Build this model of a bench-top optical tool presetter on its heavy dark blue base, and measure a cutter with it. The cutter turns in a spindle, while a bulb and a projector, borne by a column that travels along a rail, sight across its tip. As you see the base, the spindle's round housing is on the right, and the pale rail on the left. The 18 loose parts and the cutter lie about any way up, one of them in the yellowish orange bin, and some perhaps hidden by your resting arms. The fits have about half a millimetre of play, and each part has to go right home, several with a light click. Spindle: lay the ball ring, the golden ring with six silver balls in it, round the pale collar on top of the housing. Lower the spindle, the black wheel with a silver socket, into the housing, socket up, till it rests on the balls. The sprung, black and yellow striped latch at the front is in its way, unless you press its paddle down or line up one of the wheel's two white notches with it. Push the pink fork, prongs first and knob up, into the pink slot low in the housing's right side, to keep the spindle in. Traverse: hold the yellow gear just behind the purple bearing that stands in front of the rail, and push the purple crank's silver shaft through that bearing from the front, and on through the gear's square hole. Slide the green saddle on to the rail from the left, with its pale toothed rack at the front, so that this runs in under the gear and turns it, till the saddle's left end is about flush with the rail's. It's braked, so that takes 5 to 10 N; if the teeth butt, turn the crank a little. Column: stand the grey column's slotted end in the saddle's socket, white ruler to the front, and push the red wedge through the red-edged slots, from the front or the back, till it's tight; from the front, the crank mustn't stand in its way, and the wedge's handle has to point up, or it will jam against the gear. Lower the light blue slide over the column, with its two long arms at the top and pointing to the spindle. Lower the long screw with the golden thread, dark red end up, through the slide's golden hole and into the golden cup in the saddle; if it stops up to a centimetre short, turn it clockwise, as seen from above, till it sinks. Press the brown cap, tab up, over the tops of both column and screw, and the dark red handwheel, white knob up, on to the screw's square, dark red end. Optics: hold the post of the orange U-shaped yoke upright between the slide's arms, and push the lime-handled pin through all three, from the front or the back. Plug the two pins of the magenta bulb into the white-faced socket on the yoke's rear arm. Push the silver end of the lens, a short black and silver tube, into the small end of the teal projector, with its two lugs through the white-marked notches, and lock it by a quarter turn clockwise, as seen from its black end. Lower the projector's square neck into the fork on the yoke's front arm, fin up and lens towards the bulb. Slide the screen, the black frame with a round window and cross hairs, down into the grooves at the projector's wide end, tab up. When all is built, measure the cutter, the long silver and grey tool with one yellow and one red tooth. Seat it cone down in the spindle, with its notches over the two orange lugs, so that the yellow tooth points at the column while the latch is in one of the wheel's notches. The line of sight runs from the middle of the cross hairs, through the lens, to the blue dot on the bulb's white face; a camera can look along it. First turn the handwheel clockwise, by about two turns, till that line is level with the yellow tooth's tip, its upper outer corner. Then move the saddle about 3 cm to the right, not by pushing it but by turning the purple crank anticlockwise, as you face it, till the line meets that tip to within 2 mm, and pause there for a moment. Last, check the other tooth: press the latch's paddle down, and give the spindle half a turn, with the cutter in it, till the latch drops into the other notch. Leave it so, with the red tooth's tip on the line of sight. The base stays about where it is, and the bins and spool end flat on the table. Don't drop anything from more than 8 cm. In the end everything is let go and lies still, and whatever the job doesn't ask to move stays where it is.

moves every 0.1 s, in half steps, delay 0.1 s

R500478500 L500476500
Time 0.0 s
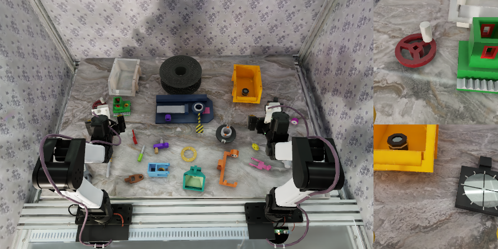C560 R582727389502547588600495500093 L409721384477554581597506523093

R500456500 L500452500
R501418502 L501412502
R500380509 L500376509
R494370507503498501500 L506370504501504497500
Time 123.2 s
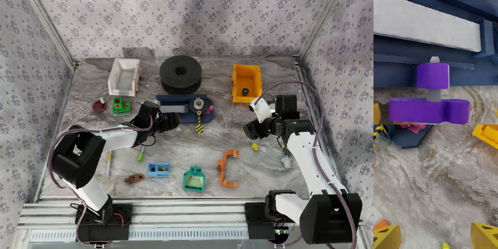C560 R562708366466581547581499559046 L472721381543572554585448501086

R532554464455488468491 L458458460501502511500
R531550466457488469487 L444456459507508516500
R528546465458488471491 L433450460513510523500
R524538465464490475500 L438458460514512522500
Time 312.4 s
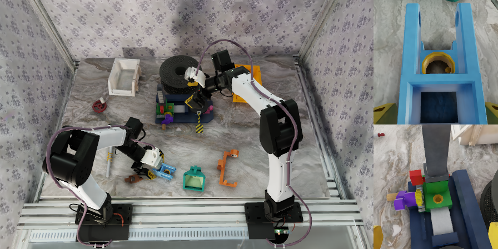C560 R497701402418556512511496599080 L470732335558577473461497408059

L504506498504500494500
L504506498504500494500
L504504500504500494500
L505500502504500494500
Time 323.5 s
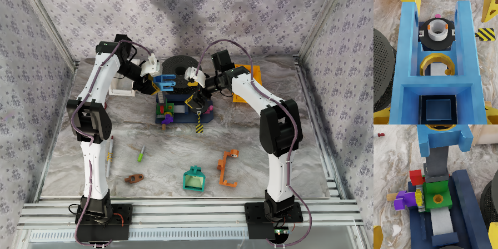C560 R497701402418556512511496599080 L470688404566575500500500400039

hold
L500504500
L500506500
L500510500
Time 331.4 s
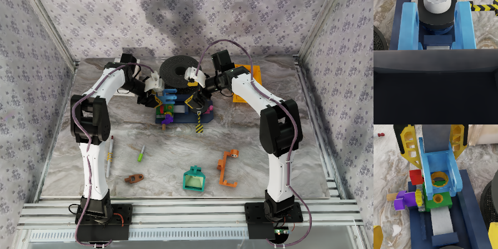C560 R497701402418556512511496599080 L470710404568574500501499400040

L495506502
L495506502
L495504504
L495504504
L495504502
L496504502
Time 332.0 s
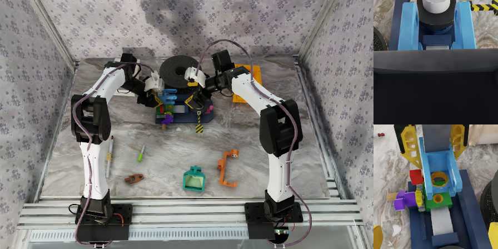C560 R497701402418556512511496599080 L470710404568574499500499400040

L496504502
L496504502
L496504502
L496504502
L496504502
L497508503502498499500
L498510505504498498500
L499510503501502497500
L500510500500504496500
L500510500499500498500
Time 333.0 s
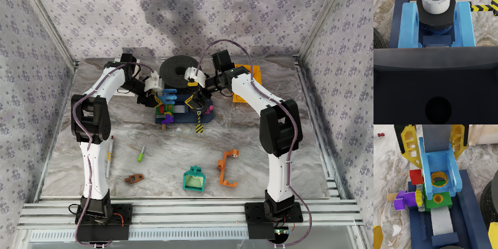C560 R497701402418556512511496599080 L470710404569572498499498400040

L502508499499494503500
L501508497498496505500
L499508498499498507500
L497508499500502509500
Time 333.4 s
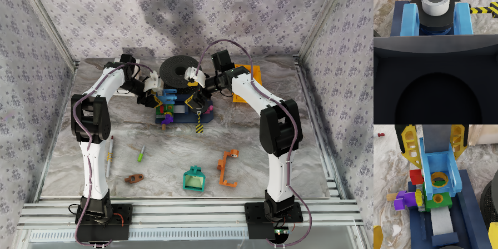C560 R497701402418556512511496599080 L470710404570571498499498400040

L497508499501504508500
L499506503503498507500
L499506503505494506500
L500506500502496505500
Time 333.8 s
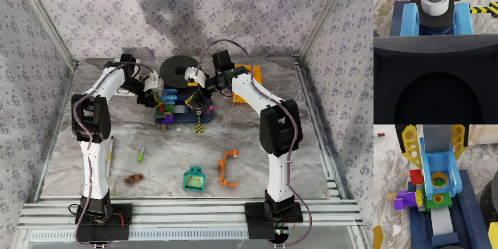C560 R497701402418556512511496599080 L470710405570571498499498400040

L502508499502498504500
L502506499
L502506499
L500506500
L502506499
L500506500
L500506500
L500506500
L500506500
L500506500
L500506500
L500506500
L500506500
L502506499
L498502501501498502490
L495500504
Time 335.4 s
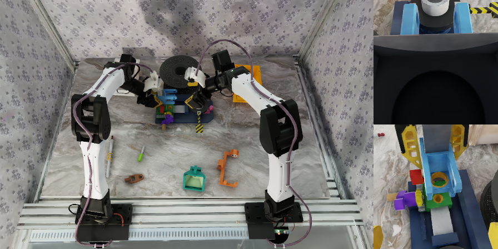C560 R497701402418556512511496599080 L470710405570571498499498400040

L497500503500498500526
L497500503500498500526
L498500501498498501516
L513496490
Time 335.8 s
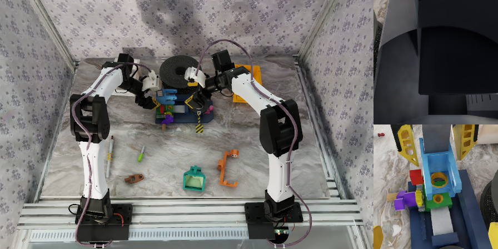C560 R497701402418556512511496599080 L466711407568573502502501400064

L522494486496504495500
L522492486496504495500
L509486487496504495500
L500480487496504495500
L489468490496504495500
L477456488496504495500
L466442489498504495500
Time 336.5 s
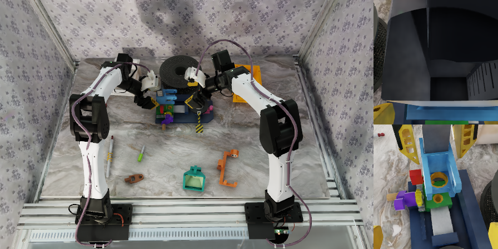C560 R497701402418556512511496599080 L464711407567574500501499400064

L455428488499502494500
L464438483498498495495
L479456474496496495495
L493466466494492496491
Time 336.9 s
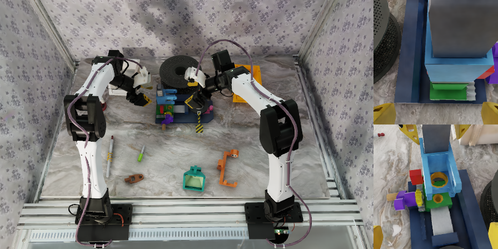C560 R497701402418556512511496599080 L458708407566575501503499400060

L497466460494490496494
L492452462501482497491
L488434473508478499494
L479432468510470502491
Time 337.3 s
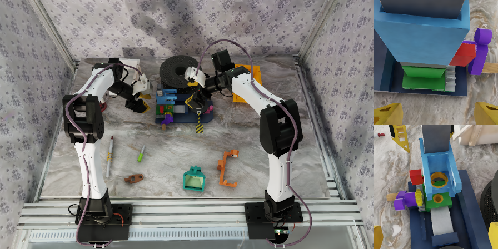C560 R497701402418556512511496599080 L456714399563577497509488401049

L474440468509462505494
L468454458505456506491
L466458458503452507494
L465462461504450509491
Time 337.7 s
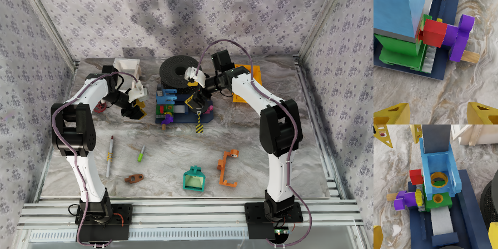C560 R497701402418556512511496599080 L451714389557582504528485405037

L464464464504450509494
L463466462502450510500
L460468461502448510500
L459470459502448510500
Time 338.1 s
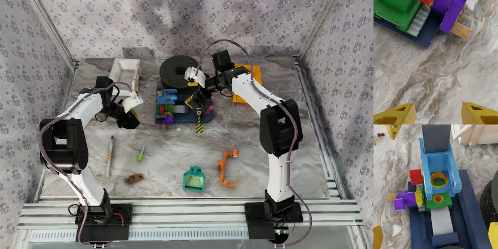C560 R497701402418556512511496599080 L444716379547587511550483415032

L460472457502448510500
L461474458502448510500
L460478457501448513500
L458480456501448513500
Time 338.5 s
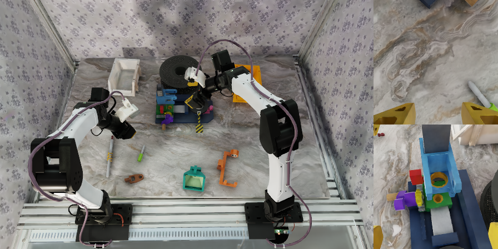C560 R497701402418556512511496599080 L437717368535592516571485431032

L457482454500448513500
L460484450499448512500
L461488448499448512500
L460492441497448512500
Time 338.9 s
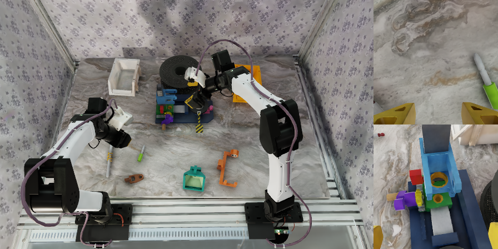C560 R497701402418556512511496599080 L431719359522596519586490450032

L458494438495448513500
L459494433492448512500
L460496432492448512500
L472494449494460507500
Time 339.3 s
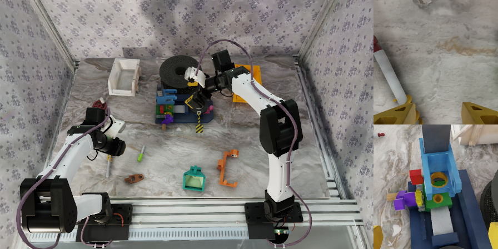C560 R497701402418556512511496599080 L424721350510598518596495473032

L474494453494464507500
L476494456496468506500
L476494458499470507500
L480492461498474505500
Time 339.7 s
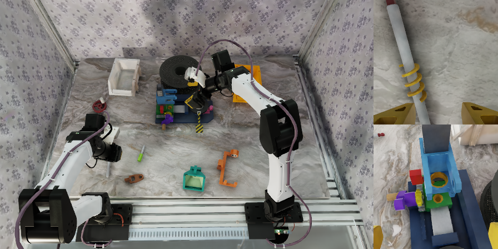C560 R497701402418556512511496599080 L420722343503599515599499487032

L483490468500476504500
L485490472501480502500
L488490473501482502500
L488490475501484502500
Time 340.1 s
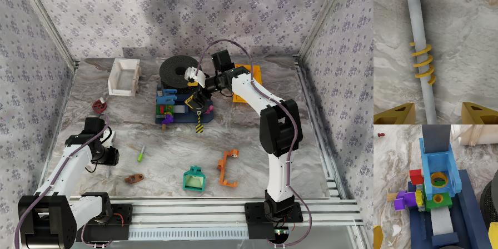C560 R497701402418556512511496599080 L418723340499599512600502496032

L491492476502484504500
L490492474502484504500
L493490479503488501500
L496488486504492500500
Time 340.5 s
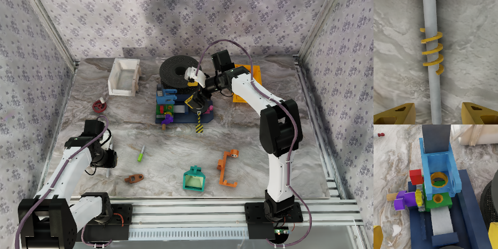C560 R497701402418556512511496599080 L416723337496599510600504502032

L499488489504494498500
L500488491505494498500
L500486491505496498500
L500486491505496498500
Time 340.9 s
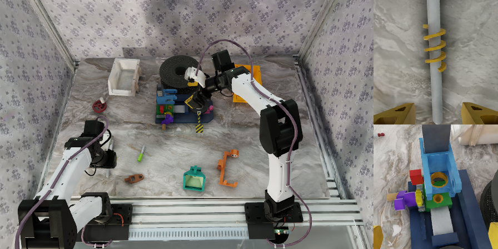C560 R497701402418556512511496599080 L416723337496599511600504503032

L501488493
L502494495
hold
hold
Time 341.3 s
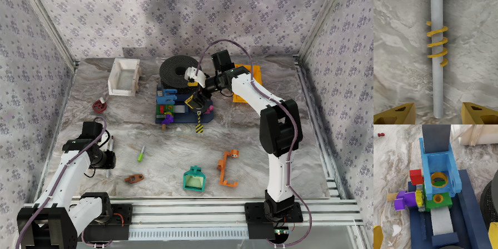C560 R497701402418556512511496599080 L416722336496599512600504505032

hold
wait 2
L502490519491500500500
L501478535481500498500
L500468562472500495500
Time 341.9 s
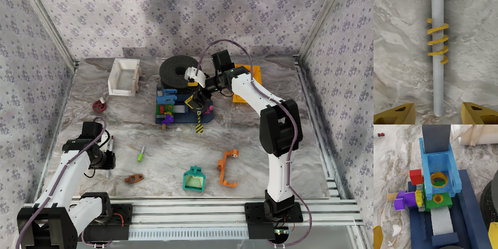C560 R497701402418556512511496599080 L416721336496600507600504505032

L500464581469500494500
L501476585466502493500
L502486572466502493500
L501498550471502494500
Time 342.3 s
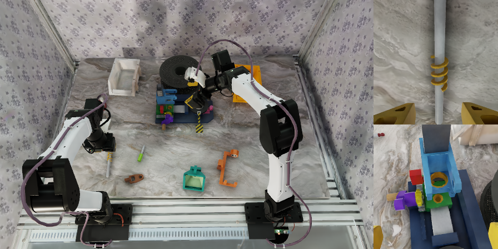C560 R497701402418556512511496599080 L415718353498599490600503507032

L502504534473504493500
L503506525475504494500
L504508527478504495500
L504508523480506494500
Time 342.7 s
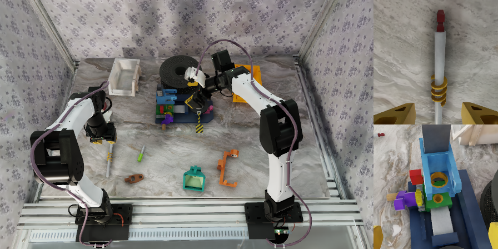C560 R497701402418556512511496599080 L415719358499598481600502507032

L503506512484506494500
L502506510485506496500
L503506507485504496500
L504508514485504496500
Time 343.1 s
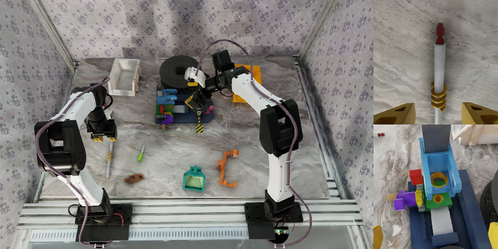C560 R497701402418556512511496599080 L414720361500597476600502507032

L502510514484504494500
L503510512484504494500
L502508505487504495500
L504506500489506496500
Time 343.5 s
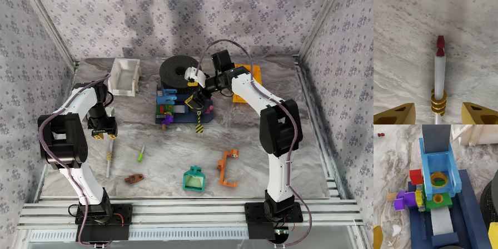C560 R497701402418556512511496599080 L414721363501596473600501508032

L505502498491506495500
L505502498491506495500
L505502498491506495500
L504502500492506497500
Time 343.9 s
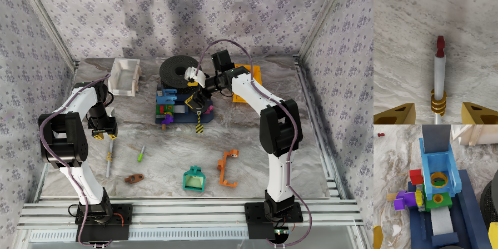C560 R497701402418556512511496599080 L414721363501596472600501507032

L504504498494504496500
L503504497495504498500
L503502497
hold
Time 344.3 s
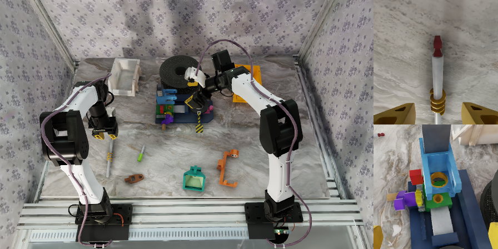C560 R497701402418556512511496599080 L414722363502595469600500505032

hold
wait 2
L502520499498500505500
L503538497496500511500
L500540496496500511500
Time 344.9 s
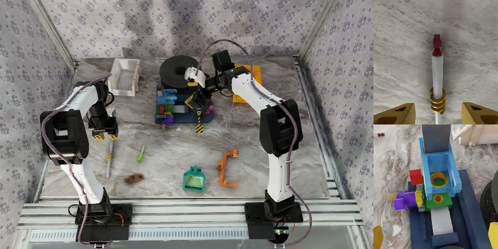C560 R497701402418556512511496599080 L415723363502594467600500505032

L499544494498498510500
L498544495501498511500
L493544494501498513500
L495538498503498512500
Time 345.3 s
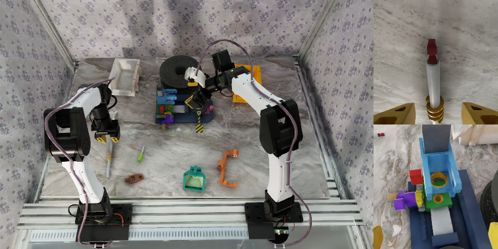C560 R497701402418556512511496599080 L415728361501593464600501505032

L493534499504498509500
L491532500504498509500
L492532497504498509500
L491528495504498509500
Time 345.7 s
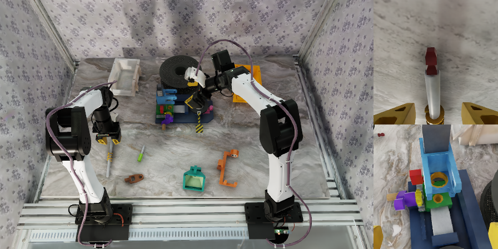C560 R497701402418556512511496599080 L415730361500594465600501505032

L491528495502498510500
L490530498504498509500
L490526498504498509500
L492522497501498508500
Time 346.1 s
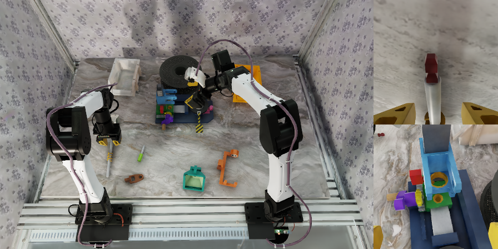C560 R497701402418556512511496599080 L415732360500594465600502505032

L490518498501498508500
L491516500501498508500
L491516500503498507500
L491514500503498507500
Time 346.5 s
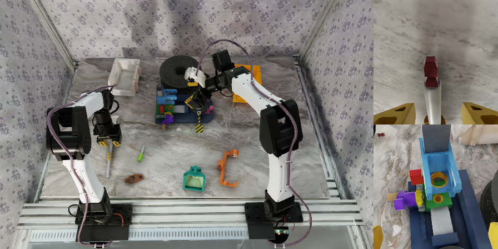C560 R497701402418556512511496599080 L415733360500594465600502505032

L493512499503498507500
L496508500502498505500
L498504501
hold
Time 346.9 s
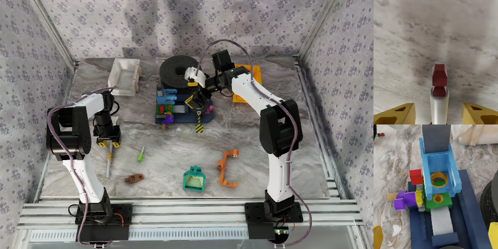C560 R497701402418556512511496599080 L414734360498594466600505506032

hold
hold
hold
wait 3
L500498500500500500484
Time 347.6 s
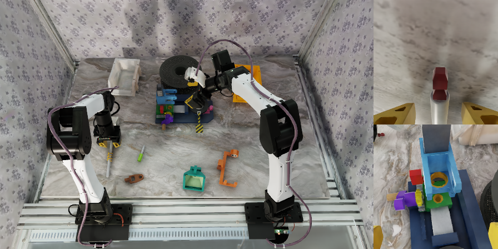C560 R497701402418556512511496599080 L414735360497594466600505506032

L500498500500500500484
L500498500500500500492
hold
hold
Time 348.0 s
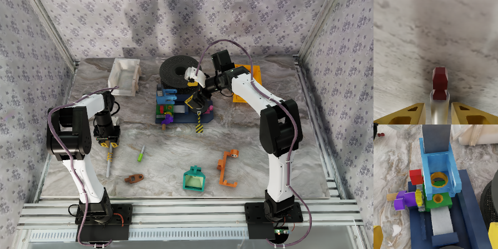C560 R497701402418556512511496599080 L414735360497594466600505506016

hold
L500498500500500500483
L500498500500500500483
L500498500500500500490
L500498500500500500490
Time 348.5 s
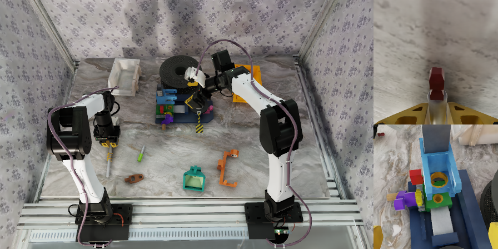C560 R497701402418555512511496599080 L414735360497594466600505506010

L500498500500500500490
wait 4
R514502520499500507500 L500490500
R530506541499498516500 L499484498
R539508561499496527500 L499476498
R550512581500496533500 L502468499
R541508571502494534500 L500466500
R533498567504492538500 L502446504
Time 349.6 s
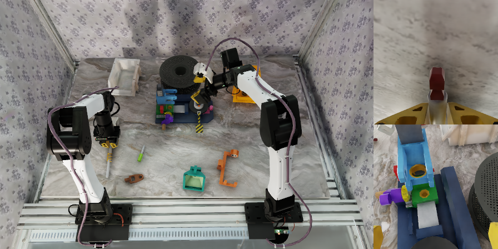C560 R505705412412546511514502599080 L414734359497593464600505506010

R530490566507490539500 L500428504
R524488557507490534500 L501406497
R523492546504492529500 L502394486
R519494533502492523500 L503392477
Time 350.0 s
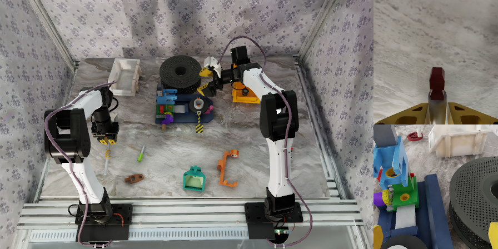C560 R509705421406533510512502599080 L414724360497594467600505506010

R509492520504494518500 L505392482503504503490
R503494512501494513500 L507394492508506507490
R503498507500496509500 L508402499511508510490
R503502507499498507500 L509406516520510515490
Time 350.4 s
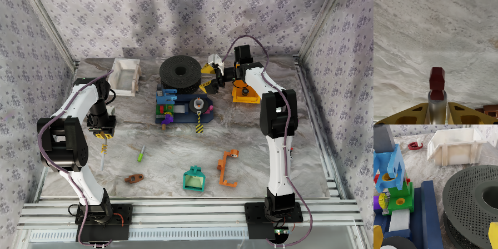C560 R509703423404527509509501600080 L416710360494596472600507503010

R503504507 L509408529527510516490
R503506507 L504426529525508515490
R505508506 L506426537531508515490
R505506506 L508422542534508517490
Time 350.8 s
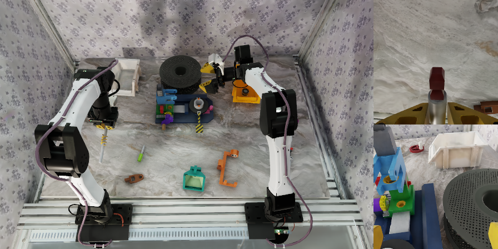C560 R509704423404525508509501600080 L419700365486598483599513498010

R503500503 L508428542533506514490
R501496502 L513422549537506514490
R498494501 L515418552540504515490
R498494501 L514424551539504513490
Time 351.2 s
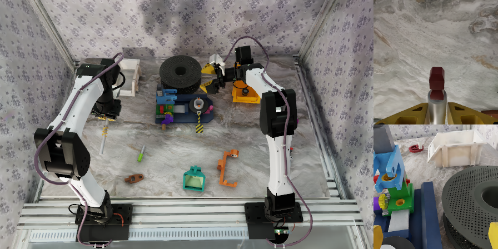C560 R510705424403525508509502600080 L423691371479598498598521495010

R498496501 L519420555543504511490
L520418559544504511490
L520422559545502508490
L525418565549502506490
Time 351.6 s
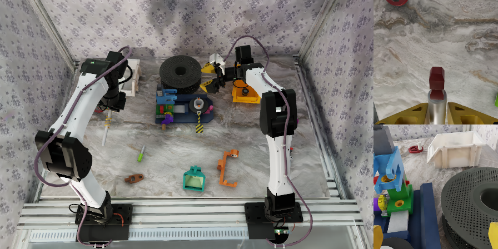C560 R510704424403524508509502600080 L428683376474596512596527493010

L530416570553502505490
L530416570553502505490
L536412574558500502490
L538408575559500499490
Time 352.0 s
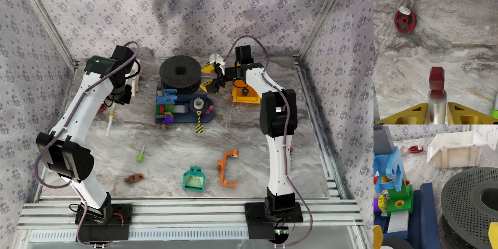C560 R510704424403524508509502600080 L433676381472592526595531493010

L534412570556498498490
L541404571559498495490
L548400572563498493490
L543408566558496493490
